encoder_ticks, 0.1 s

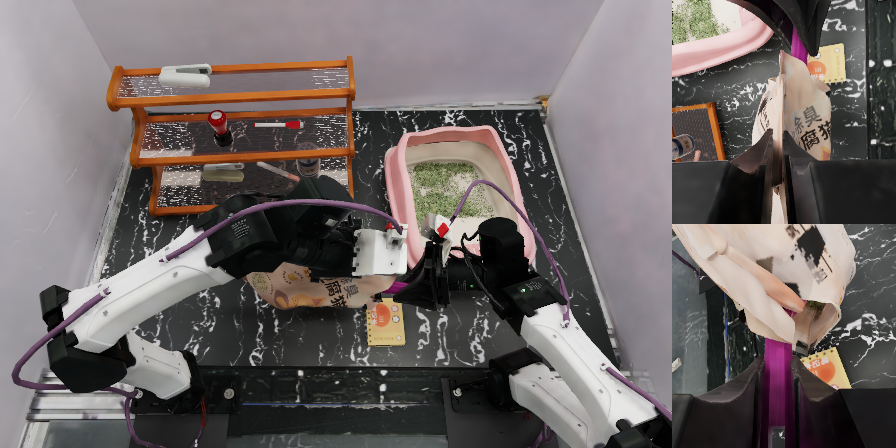R joints 19 47 26 -11 -61 -5, 151 -101 165, 11 96 -27, 91 -21 -36, 21. L joints -64 83 96 -60 7 35, 150 -12 286, 18 -66 -73, -95 8 -31, 6. Camera -166 10 934, 51 1 -86, 0 -100 -1
2260,2584,2348,1920,1352,1991,21,1319,2988,3135,1363,2130,2441,6

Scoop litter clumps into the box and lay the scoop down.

2267,2583,2342,1940,1384,1996,0,1319,2988,3135,1363,2130,2441,0
